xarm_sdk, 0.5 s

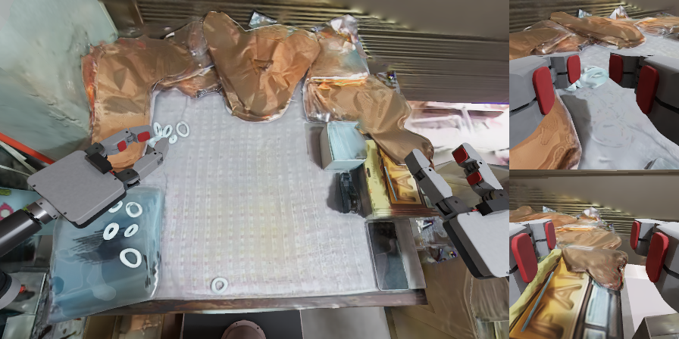R 544 -459 148, 98 11 -19, 11 -99 -3, 106. L 637 218 67, 75 -58 -32, -62 -78 -4, 37. Camera 329 0 623, 36 -6 -93, -4 -100 5
right.set_servo_cartesian([544.5, -458.6, 148.2, -172.0, -79.1, -1.5])
right.set_gripper_position(850)
left.set_servo_cartesian([636.6, 218.3, 67.4, -173.1, -71.4, -45.1])
left.set_gripper_position(296)

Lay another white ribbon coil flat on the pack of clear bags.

right.set_servo_cartesian([545.1, -459.8, 150.1, -170.2, -78.8, -3.0])
right.set_gripper_position(848)
left.set_servo_cartesian([549.1, 275.2, 74.5, -166.1, -71.3, -54.3])
left.set_gripper_position(294)
